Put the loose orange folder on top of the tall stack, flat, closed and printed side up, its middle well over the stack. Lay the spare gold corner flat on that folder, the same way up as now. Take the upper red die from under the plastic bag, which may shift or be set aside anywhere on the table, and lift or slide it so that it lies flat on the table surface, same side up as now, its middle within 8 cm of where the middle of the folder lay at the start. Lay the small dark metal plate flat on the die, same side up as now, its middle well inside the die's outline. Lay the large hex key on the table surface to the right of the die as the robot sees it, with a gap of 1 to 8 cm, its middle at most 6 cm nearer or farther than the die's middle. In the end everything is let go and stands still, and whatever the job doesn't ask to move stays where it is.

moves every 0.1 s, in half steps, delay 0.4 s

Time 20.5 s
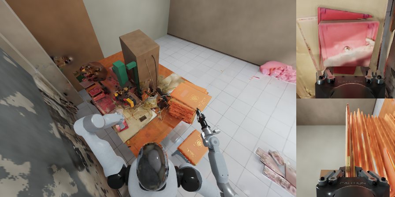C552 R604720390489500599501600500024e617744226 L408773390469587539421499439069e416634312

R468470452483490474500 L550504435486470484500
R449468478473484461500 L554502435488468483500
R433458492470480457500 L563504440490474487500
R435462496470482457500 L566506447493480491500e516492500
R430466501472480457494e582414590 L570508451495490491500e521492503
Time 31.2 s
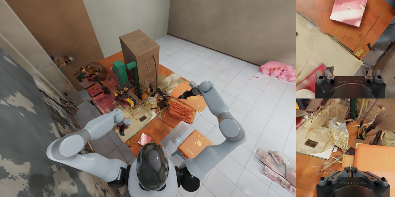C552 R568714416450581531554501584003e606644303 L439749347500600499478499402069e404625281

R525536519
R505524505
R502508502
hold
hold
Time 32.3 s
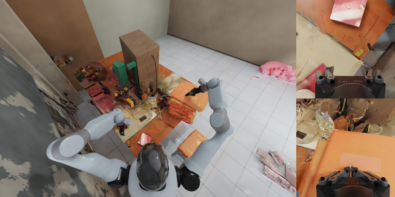C552 R587719427449581530551500586009e603655317 L439749347500600499478499402069e404625281

hold
R501474492
R500450482500502500500
R466452456504508501509
R435476430504510503509
R405494405501508506515
R399498404501508506510
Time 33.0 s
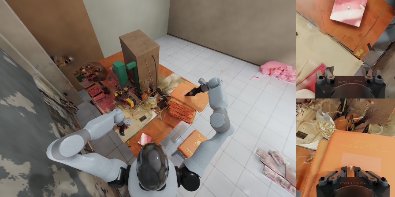C552 R587716426449581530552501585016e604654314 L439749347500600499478499402069e404625281

R393506407501502504515
R391512415501496504511
R387524434500482502511
R385534450500472500506e477480511
R386548476499460496506e456480554
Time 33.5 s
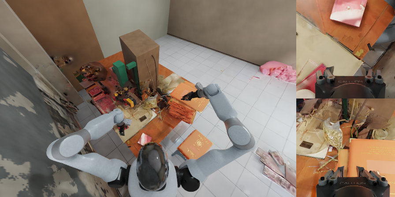C552 R571711410451578539561499579033e612644292 L439749347500600499478499402069e404625281

R392560489499454494500
R398564503497450494500
R398560507497448494500
R399560513499450494500
R399560513499450496500
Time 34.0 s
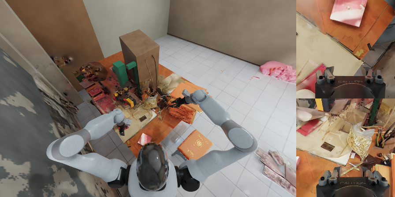C552 R543719398444578528542498591046e609641292 L439749347500600499478499402069e404625281

R397560513499448496506e419552605
R399560515499448494506e410564600
R395558513499450496507
R395558515501450496500
R405566514501456496500
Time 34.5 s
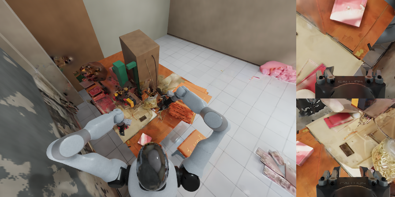C552 R516734399441581499496498600048e591647318 L439749347500600499478499402069e404625281

R411572511501460496500
R436576506501472496500e422586540
R450574502503484496500e449574527
R465574496502492498500
R466578488502494498500
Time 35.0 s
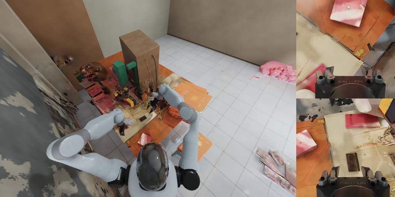C552 R493749400450583476456499590055e566663339 L439749347500600499478499402069e404625281

R480578488
R486570486501498496500
R493542489
R495514491e502512502
hold
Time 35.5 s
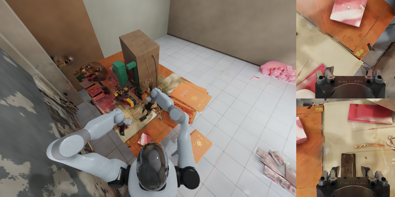C552 R480770401457586471443499582055e553679345 L439749347500600499478499402069e404625281

hold
hold
hold
R504504499
R506508499
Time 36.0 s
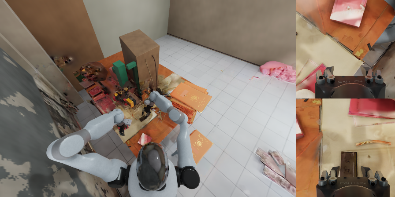C552 R479777399459586471442500582055e552683346 L439749347500600499478499402069e404625281

R506508499
R504510499
R500512500
R500510500e510518503
R500506500e512518502
R496502501
R498506500
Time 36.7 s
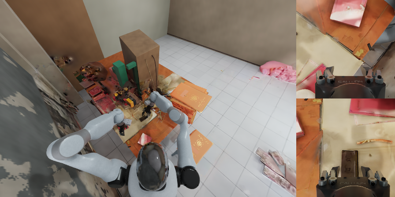C552 R480779399459586471442500582055e553684346 L439749347500600499478499402069e404625281

R500508500
R500508502
R500500500
hold
hold
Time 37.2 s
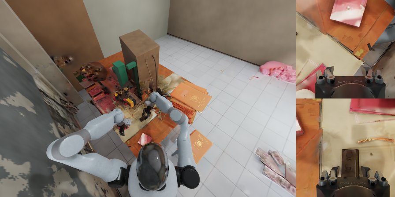C552 R480780399459586471442500582055e554686346 L439749347500600499478499402069e404625281

hold
R500500500500500500475
R500498502500500500475
R500498502500500500481
R500500502500500500486
R498500500500500500486
R498500500500500500486
R500478500
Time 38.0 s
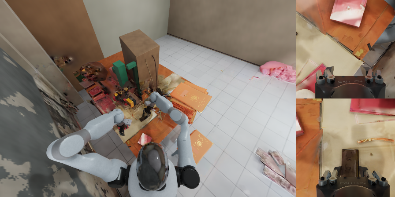C552 R480780399459586471442500581045e555686346 L439749347500600499478499402069e404625281

R504456499
R501444476502492502490
R500450452502486502490
R495458416500478500490
R495464398500474500490
R494470386500472500490e544464484
R495476384498472500490e542472485
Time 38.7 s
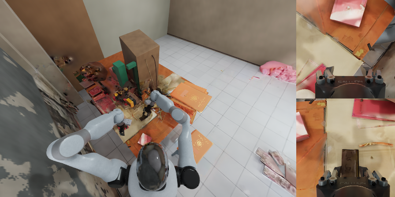C552 R481774397459586470441500581045e556682346 L439749347500600499478499402069e404625281

R491484382498472502490
R494494386500470502490
R497502383500470500490
R498508385500472500490
R499516409498478500490e512502498
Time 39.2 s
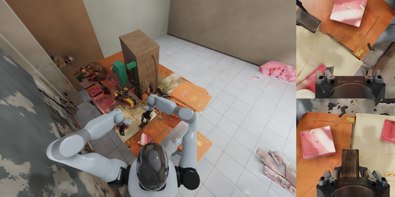C552 R480766371468586462424500565045e567671342 L439749347500600499478499402069e404625281

R499524432498482500490e509516505
R499534462498492500490
R499536480
R501524494
R499508494
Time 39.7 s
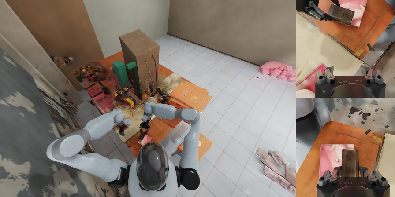C552 R479769346477587456411500546045e569666340 L439749347500600499478499402069e404625281

hold
hold
R498500500500498502514
R498500500500498500514
R500500498500500500512
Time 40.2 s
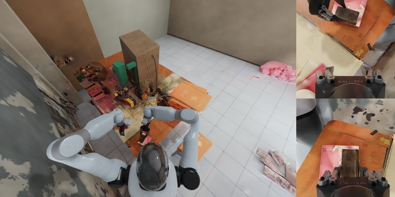C552 R479774342478586454410501544045e569670341 L439749347500600499478499402069e404625281

hold
hold
hold
hold
R506474513500504500500
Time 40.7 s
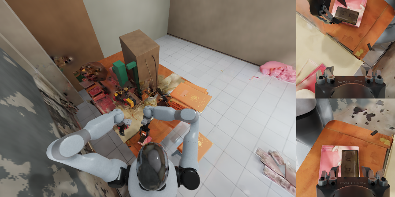C552 R479774342478586454410500544057e569670341 L439749347500600499478499402069e404625281

R511448525500510502500
R521454552501532504496
R531476569499552504500
R539492572499560504492
R539496570499558506494
R539496566497558506491e579516468
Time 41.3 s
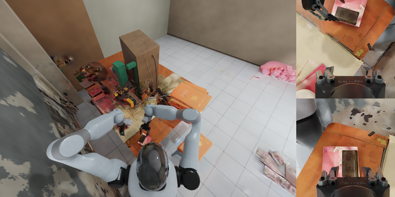C552 R480769344476586455412500547058e572668340 L439749347500600499478499402069e404625281

R539498568497560504494
R536498564497558506492
R538498564497556506494
R540498563497558504492
R538500564497558504494
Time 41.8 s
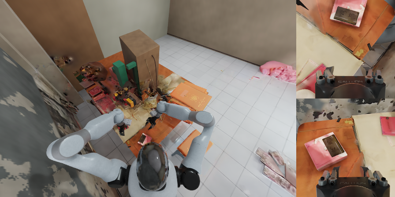C552 R490765365451583475451497587047e593668331 L439749347500600499478499402069e404625281

R536502560499558506492
R536502560501558506494
R535504554501556504493
R533504556501556504500
R533506554501556506495
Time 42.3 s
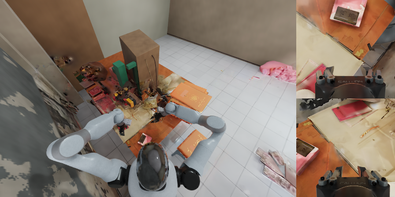C552 R500764383440580504504497600037e607672323 L439749347500600499478499402069e404625281

R535508554501558506500e503494494
R535510552501558504500e492482503
R535508554504556501500
R533510550504556501500
R530514547502554502500
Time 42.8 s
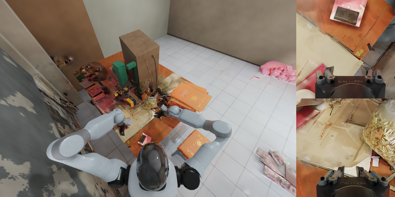C552 R510765400448577537556498583029e614678317 L439749347500600499478499402069e404625281

R528512549504554503494e464506537
R531510555504556503494e457508542
R535514554504558501493
R534512558504558501500
R530524563502550502500
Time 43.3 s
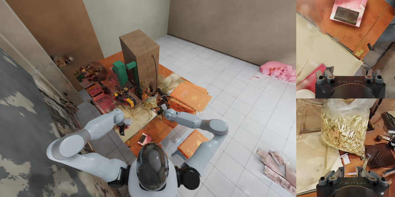C552 R520766415473574562591498542027e610678322 L439749347500600499478499402069e404625281

R527532573504544503500
R525544567502526502500
R513548557500508500500
R512530533
R505514509
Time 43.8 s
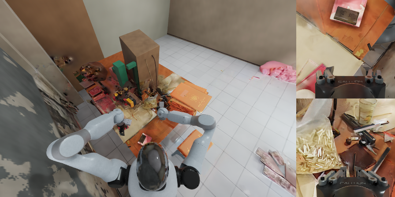C552 R529770430505571571600499494020e597682332 L439749347500600499478499402069e404625281

hold
R498504498
hold
hold
hold
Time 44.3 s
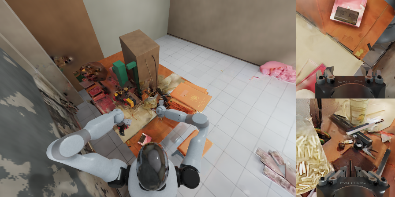C552 R532776439510570571599500486020e591687337 L439749347500600499478499402069e404625281

hold
R502504498
R503506496
R505508493
R506510497
R504512499
R502508500
R502504502
R502504502
R502506502
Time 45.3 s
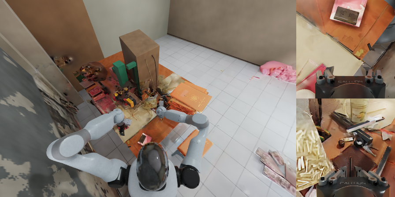C552 R532778438510570570599500487020e591688337 L439749347500600499478499402069e404625281

R502508502
R500506502
R502508500
R502510498
R500500500
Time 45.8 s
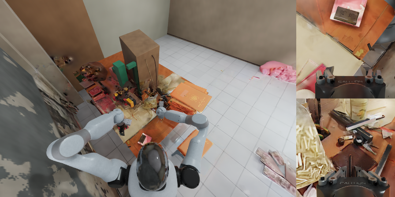C552 R532780438510570570599500487020e591689337 L439749347500600499478499402069e404625281

hold
hold
hold
R500500500500500500481
R500500500500500500481
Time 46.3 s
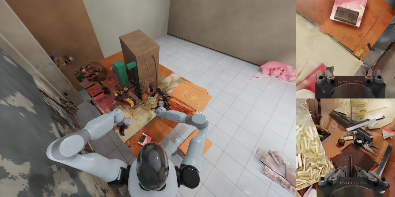C552 R532780439510570571599500486020e591689337 L439749347500600499478499402069e404625281

R500500500500500500488
hold
hold
hold
R499478490502498500496
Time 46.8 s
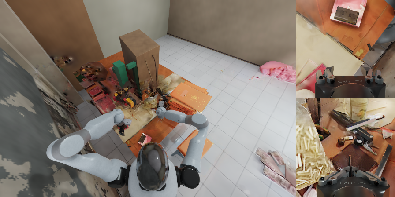C552 R532780439510570571599500486006e591689337 L439749347500600499478499402069e404625281

R497456480
R495448458500482502496
R488454439500464502496
R492468418500452500496
R484478407500444500496
R488480403500444500496
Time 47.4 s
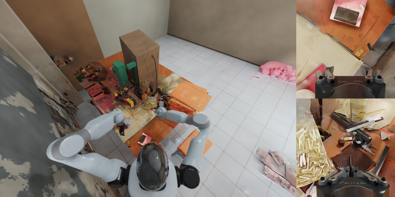C552 R531776435508570571599500490006e595686335 L439749347500600499478499402069e404625281

R488480403500444500496
R486480403500442502496
R490484405500444502496
R492488406500444500496
R490492406500444500496
